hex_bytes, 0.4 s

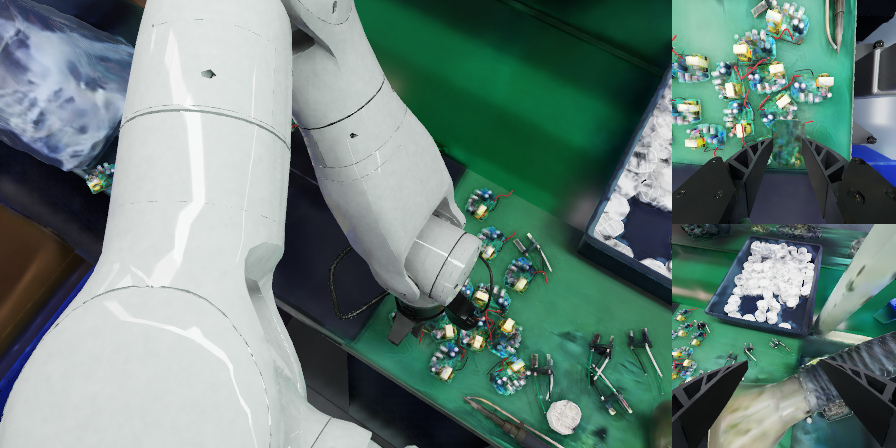R 556 576 12, 18 83 52, 94 1 -33, 89. L 128 762 167, 15 99 -3, -55 6 -83, 40. Camera 805, 0 93 37, 100 0 0

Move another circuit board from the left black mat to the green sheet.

8008008008008008000198017FC7D98027FD7E260E
